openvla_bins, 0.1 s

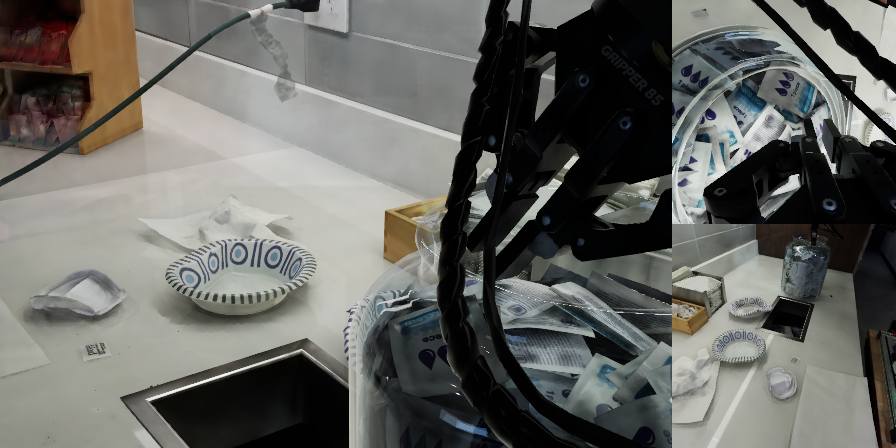R 80 9 422, -45 68 58, -53 -73 44, 14. Camera 406, 0 -93 -36

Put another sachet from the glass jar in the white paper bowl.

127 130 130 131 126 131 42
